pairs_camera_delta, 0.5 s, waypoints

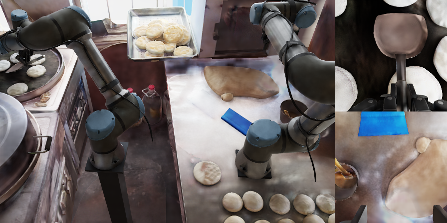R 469 -254 1371, -4 67 75, -64 -59 49, 86. L -791 -273 1729, -23 63 74, 32 -67 67, 17. Camera 1102, 0 -70 -71

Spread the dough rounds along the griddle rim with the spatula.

R: grip=+1 | L: position x=-73 y=-19 z=+17 rotation rx=+0.0 ry=+0.1 rz=+0.1 grip=-17
